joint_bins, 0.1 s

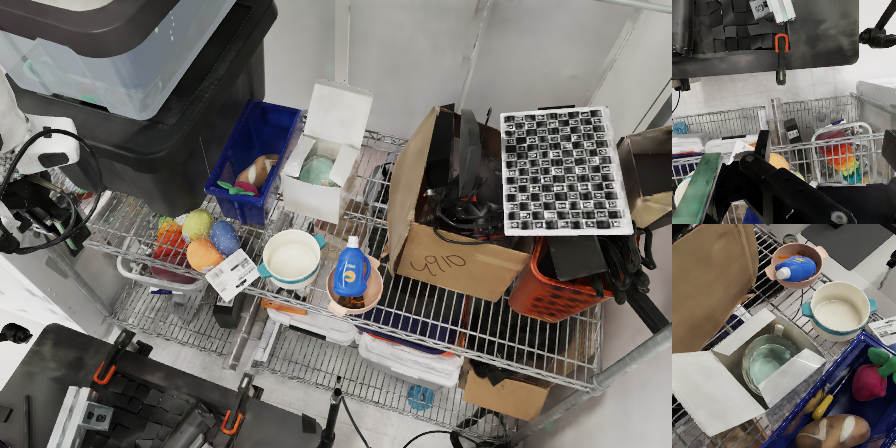R joints 6 -22 14 -139 10 113 17, 373 166 379, -11 5 -99, 4 100 5, 88. Camera 158 -366 1038, 51 20 -84, 37 -93 1

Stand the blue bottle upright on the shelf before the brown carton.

124 140 123 132 122 133 118 254
